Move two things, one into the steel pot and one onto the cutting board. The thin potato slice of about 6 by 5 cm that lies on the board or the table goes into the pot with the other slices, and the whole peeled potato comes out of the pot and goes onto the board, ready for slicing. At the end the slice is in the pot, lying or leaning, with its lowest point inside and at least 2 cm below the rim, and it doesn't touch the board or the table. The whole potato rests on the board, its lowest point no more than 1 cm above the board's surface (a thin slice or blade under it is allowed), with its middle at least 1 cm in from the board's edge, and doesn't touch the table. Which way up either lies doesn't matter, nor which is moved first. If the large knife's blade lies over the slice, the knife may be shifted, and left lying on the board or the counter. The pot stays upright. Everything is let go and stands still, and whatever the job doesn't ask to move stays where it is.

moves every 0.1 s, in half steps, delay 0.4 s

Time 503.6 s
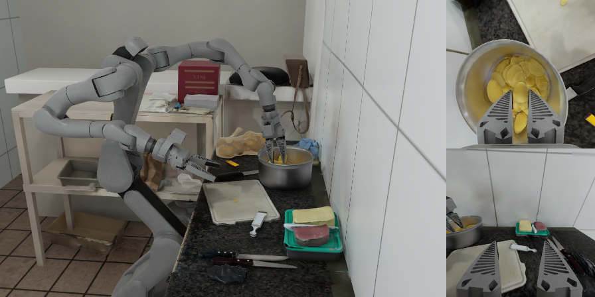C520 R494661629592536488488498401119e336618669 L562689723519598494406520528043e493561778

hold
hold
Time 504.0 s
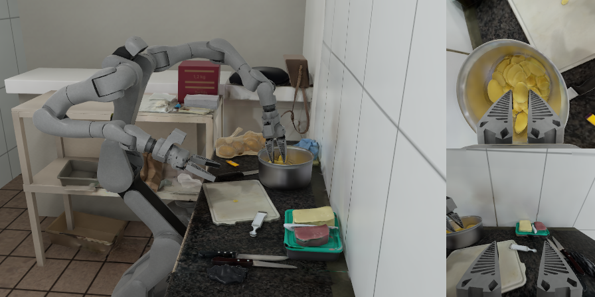C520 R494661629592536488488498401119e336618669 L562689723520598494406521528043e493561778

L500500500500500500510
hold
hold
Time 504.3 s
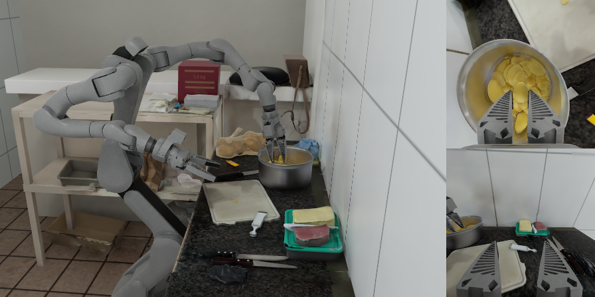C520 R494661629592536488488498401119e336618669 L562689723520598494406521528048e493561778

hold
hold
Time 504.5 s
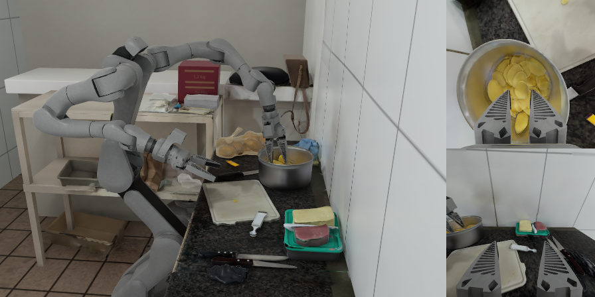C520 R494661629592536488488498401119e336618669 L562689723520598494406521528056e493561778

hold
hold
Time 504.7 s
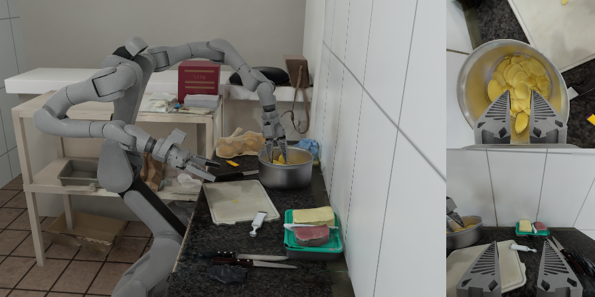C520 R494661629592536488488498401119e336618669 L563688723520598494406521528057e493561777

L530480495
L557460491
L573466487
L575482485
L563496486
L555520485
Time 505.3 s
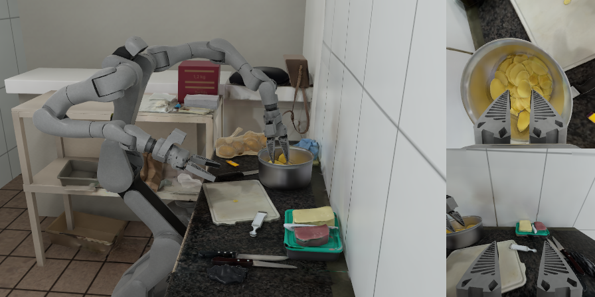C520 R494661629592536488488498401119e336618669 L568685723519598494406520528057e493561775

L549536485
L533538487500504502500
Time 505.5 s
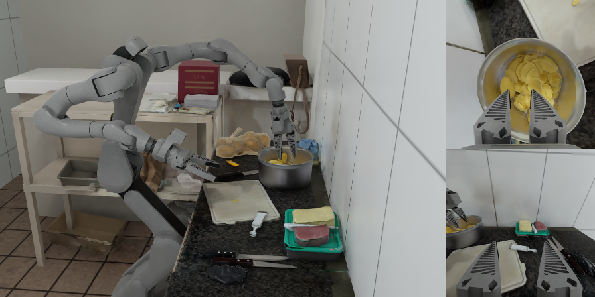C520 R494661629592536488488498401119e336618669 L576683722520598494406521528057e495562770

L515538489
L505538493
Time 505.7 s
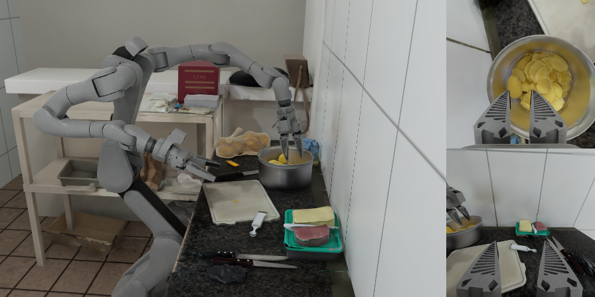C520 R494661629592536488488498401119e336618669 L584684721521598494406521527057e496567761

L502536496
L500530496
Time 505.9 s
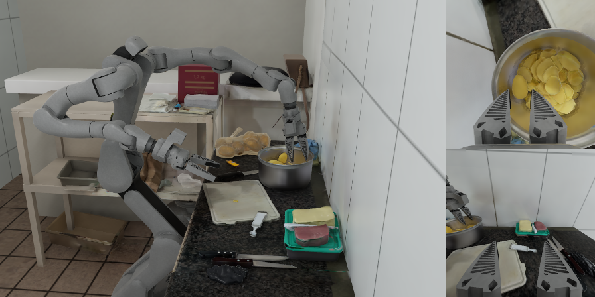C520 R494661629592536488488498401119e336618669 L587687720520598494406521528057e496570757

L498524496
L500518496
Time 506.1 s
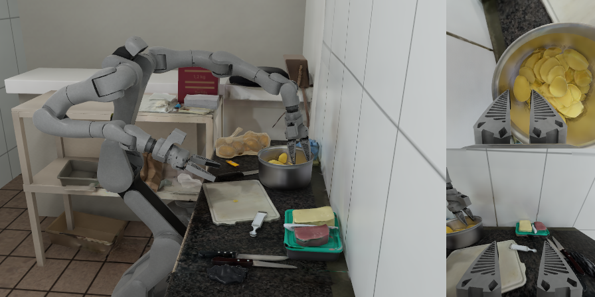C520 R494661629592536488488498401119e336618669 L588690719520598494407521529057e496574753

L500512496
L498510496
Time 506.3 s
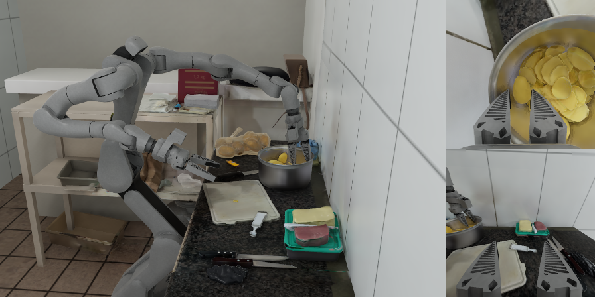C520 R494661629592536488488498401119e336618669 L588693719520598494407521529057e496577751

L498510498
L498510498
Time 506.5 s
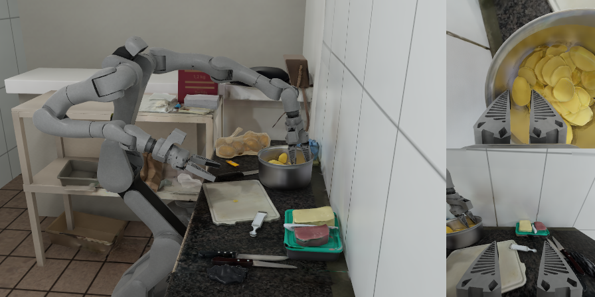C520 R494661629592536488488498401119e336618669 L589695719520598494407521529057e496579749

L498512498
L498512498
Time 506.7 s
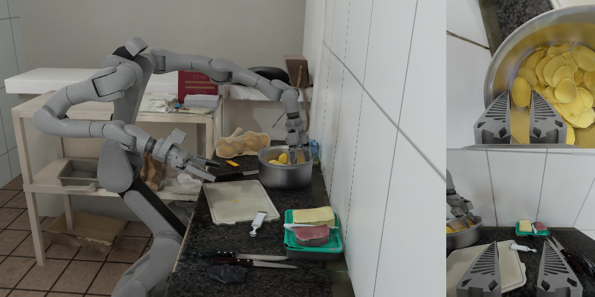C520 R494661629592536488488498401119e336618669 L589696719520598494407521529057e495580747

L498508496
L498504496
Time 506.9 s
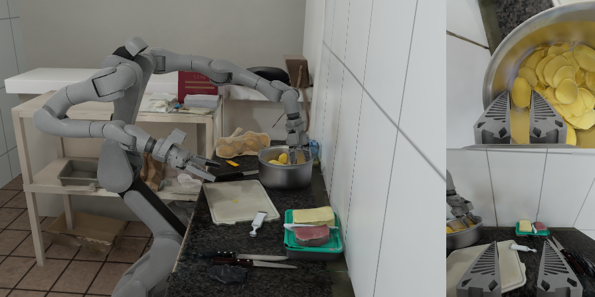C520 R494661629592536488488498401119e336618669 L589697719520598494407521529057e495581746

L498500498
hold
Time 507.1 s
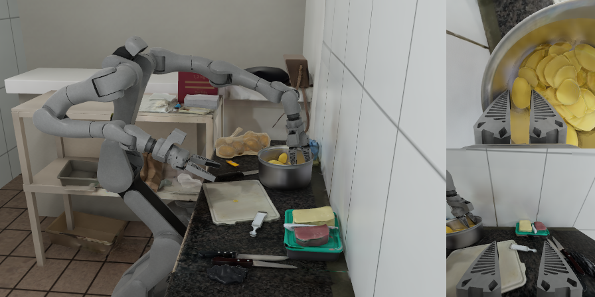C520 R494661629592536488488498401119e336618669 L589698719520598494407521529057e495582744

hold
hold
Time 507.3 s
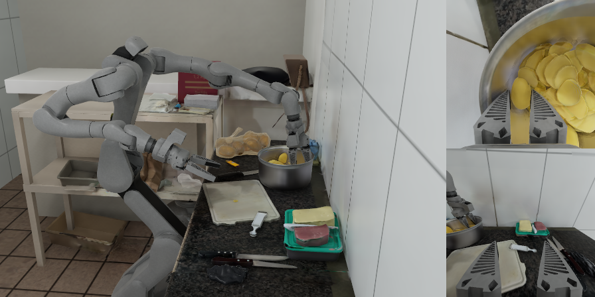C520 R494661629592536488488498401119e336618669 L589698719520598494407521529057e494583743

hold
hold
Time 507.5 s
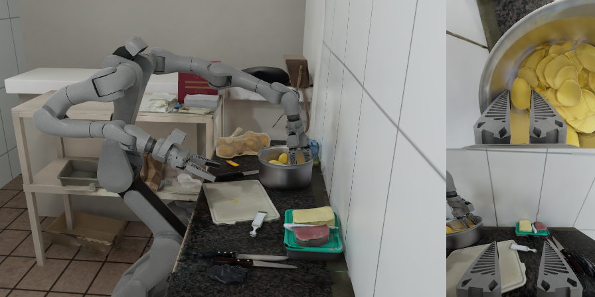C520 R494661629592536488488498401119e336618669 L589698719520598494407521529057e494584743

hold
L498500500500500500494
L500500500500500500494
L502498502500498500488
L502500502500498500488
L498502498500500500488
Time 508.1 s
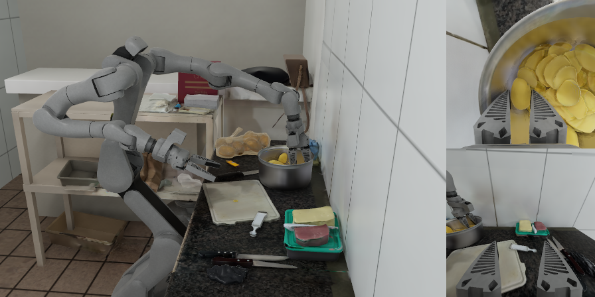C520 R494661629592536488488498401119e336618669 L588699718519598493407520530052e494584743

L498502498500502500494
L498502500500500500494
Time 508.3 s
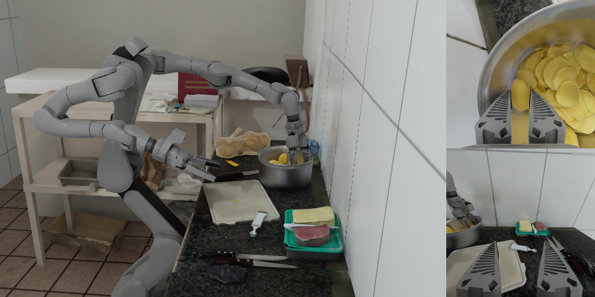C520 R494661629592536488488498401119e336618669 L589698719520598494407521529048e494584742

L500500500500500500494
L500500500500500500504
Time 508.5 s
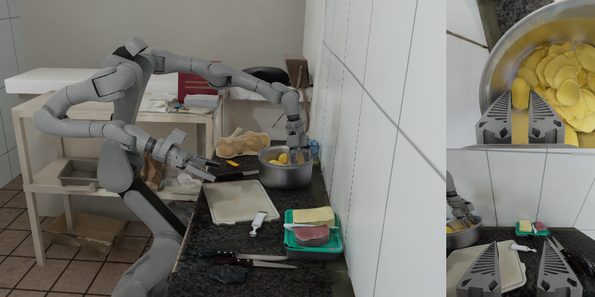C520 R494661629592536488488498401119e336618669 L589698718520598494407521529048e494584743

hold
hold
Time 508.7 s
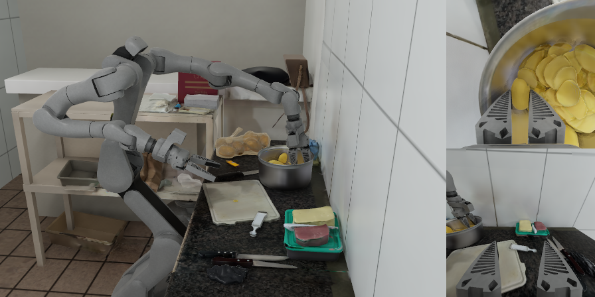C520 R494661629592536488488498401119e336618669 L589698718520598493407521529048e494583743

hold
hold
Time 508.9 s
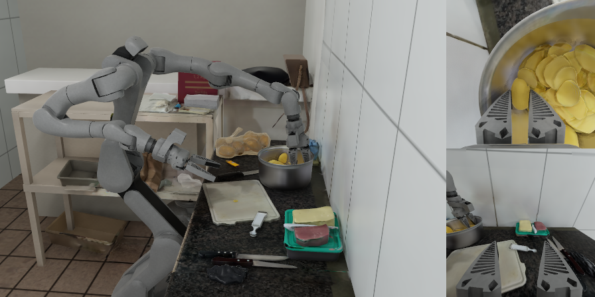C520 R494661629592536488488498401119e336618669 L589698718520598493407521529048e494583743

L498486500
L498470500
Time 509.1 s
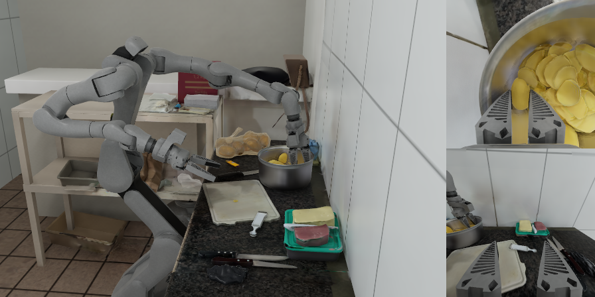C520 R494661629592536488488498401119e336618669 L589698718520598494407521530048e495583744

L503446506
L505430508
L499410506
L491394509
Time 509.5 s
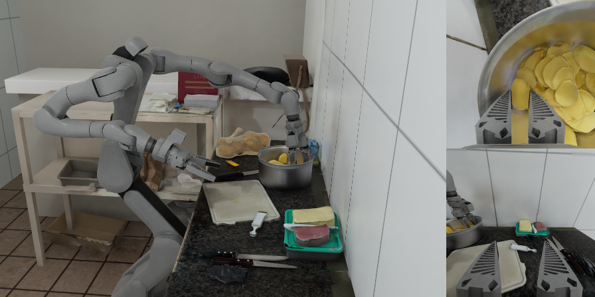C520 R494661629592536488488498401119e336618669 L587697718519598494407520530048e495580747

L483386510
L477386510
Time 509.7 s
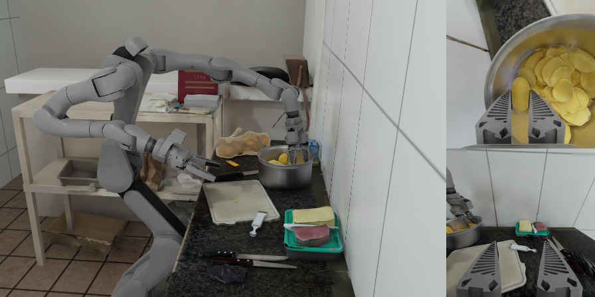C520 R494661629592536488488498401119e336618669 L587689718519598493407520530048e496573752

L473388509
L473388509
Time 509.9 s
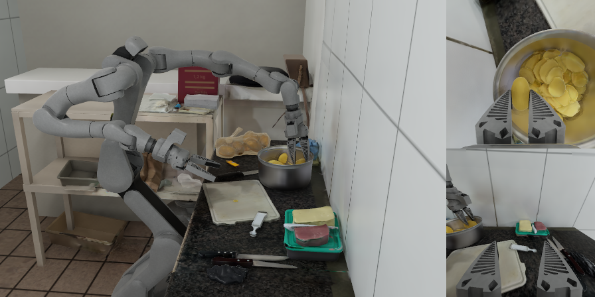C520 R494661629592536488488498401119e336618669 L585682718519598493407520530048e496568756

L487428507
L500468504
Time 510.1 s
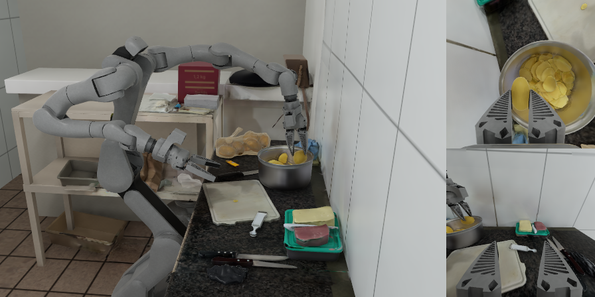C520 R494661629592536488488498401119e336618669 L581669719519598493407520530048e494558763

L502492500
L502496500
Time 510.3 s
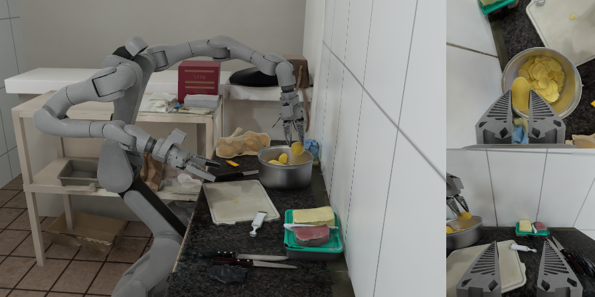C520 R494661629592536488488498401119e336618669 L579662719519598494407520530048e493553766

L502496500
L502496500
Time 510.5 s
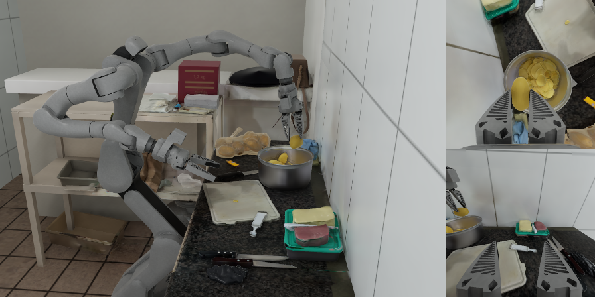C520 R494661629592536488488498401119e336618669 L579658720519598494407520530048e492551767

L502496500
hold
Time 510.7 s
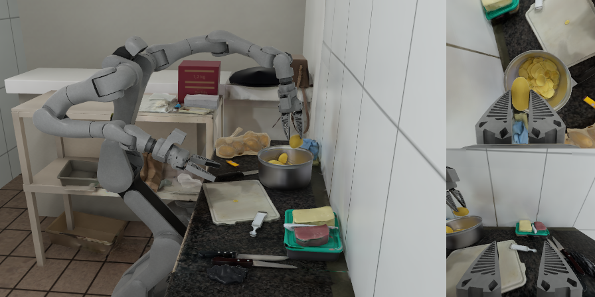C520 R494661629592536488488498401119e336618669 L579658720519598494407520530048e492550767

hold
hold
hold
